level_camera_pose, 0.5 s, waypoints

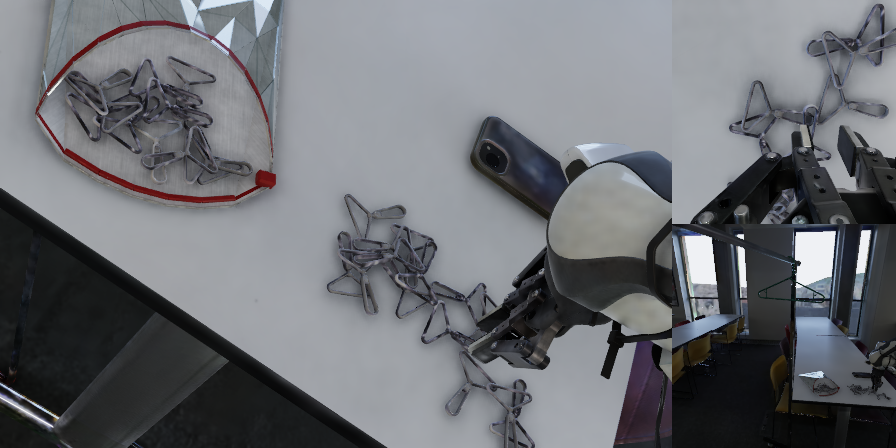R 505 654 352, -2 100 -2, -42 -3 -91, 27. Camera 696, 41 76 50, 88 -47 0
R626663338498600498458497409027

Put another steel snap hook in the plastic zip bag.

R628669339500600500459500409026
